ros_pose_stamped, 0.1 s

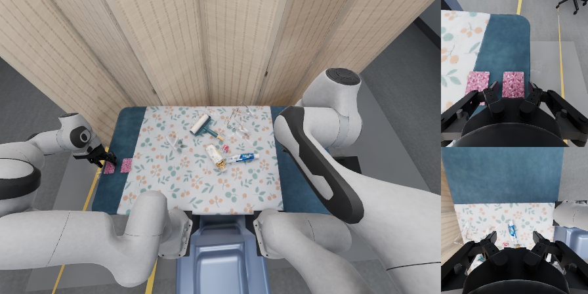R 335 -254 304, 1 1 -100, -100 4 -1, 85. L 307 677 26, -46 -3 -88, -7 100 0, 72. Camera 69 6 868, 38 1 -92, 0 -100 -1
right_pose: {position: {x: 0.3354, y: -0.2540, z: 0.3045}, orientation: {x: -0.694, y: 0.720, z: 0.000, w: 0.005}}
right_gripper: {position: 0.0849}
left_pose: {position: {x: 0.3066, y: 0.6769, z: 0.0259}, orientation: {x: 0.035, y: -0.970, z: 0.008, w: 0.240}}
left_gripper: {position: 0.0721}

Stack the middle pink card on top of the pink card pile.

left_pose: {position: {x: 0.3065, y: 0.6714, z: 0.0306}, orientation: {x: 0.035, y: -0.970, z: 0.009, w: 0.240}}
left_gripper: {position: 0.0720}
